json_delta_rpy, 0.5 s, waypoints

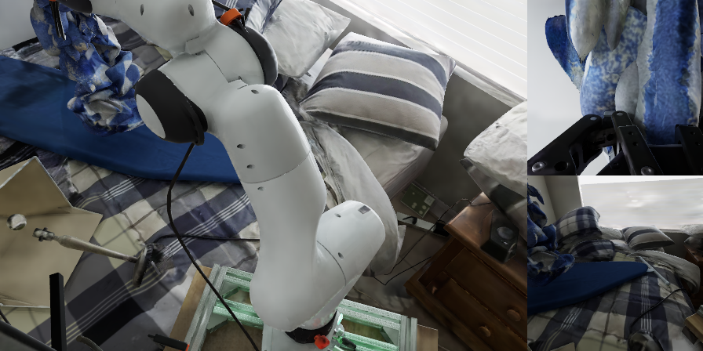R 489 771 765, 49 78 -39, -84 54 1, 31. Camera -264 14 1067, 56 17 -81, 27 -96 -1

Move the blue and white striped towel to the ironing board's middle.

{"arm": {"position": {"x": -0.7, "y": -1.8, "z": -0.9}, "rotation": {"roll": -0.4, "pitch": 0.1, "yaw": 0.0}, "grip": 0.00}}
